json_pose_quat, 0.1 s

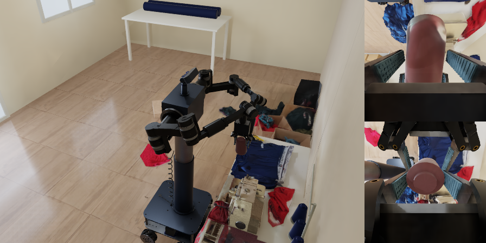R 415 -20 344, 0 25 -97, 100 1 0, 66. L 418 -10 303, -1 -71 -71, 100 0 -1, 82. Camera 671 -1574 1574, -33 75 -57, 92 40 0
{"right": {"position": [0.415, -0.020, 0.344], "rotation": [0.092, -0.699, -0.704, -0.090], "gripper": 0.066}, "left": {"position": [0.418, -0.010, 0.303], "rotation": [0.268, 0.653, 0.653, -0.274], "gripper": 0.082}}

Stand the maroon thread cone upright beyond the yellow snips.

{"right": {"gripper": 0.055}, "left": {"position": [0.418, -0.013, 0.300], "rotation": [0.269, 0.652, 0.654, -0.274], "gripper": 0.084}}
